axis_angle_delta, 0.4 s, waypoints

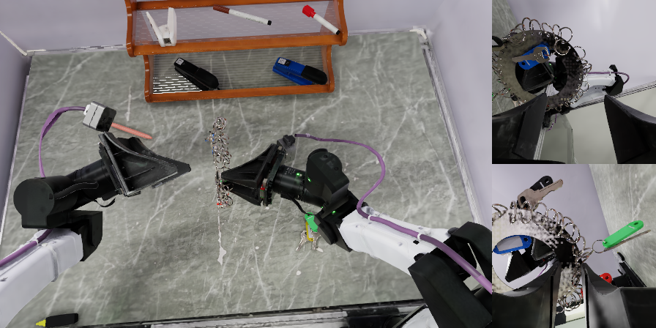R 316 20 152, 41 89 -18, -36 -2 -93, 27. L 314 103 257, 33 -93 17, -31 6 95, 77. Camera 147 -5 748, 31 -1 -95, -7 -100 -1

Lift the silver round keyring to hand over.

right position: 0.0 0.0 -0.3; rotation: -0.79 0.60 0.07 0.3; gripper: 0.0
left position: 0.2 -6.4 0.4; rotation: 0.47 -0.05 -0.88 2.7; gripper: 7.6
